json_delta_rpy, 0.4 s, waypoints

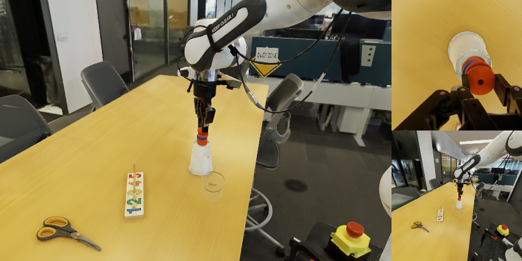R 616 -176 172, -1 0 -100, -87 49 1, 36. Camera 90 485 555, 58 -69 -43, -75 -66 3

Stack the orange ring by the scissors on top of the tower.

{"arm": {"position": {"x": 1.8, "y": 0.0, "z": -4.3}, "rotation": {"roll": -0.4, "pitch": -0.6, "yaw": -0.1}, "grip": 0.00}}
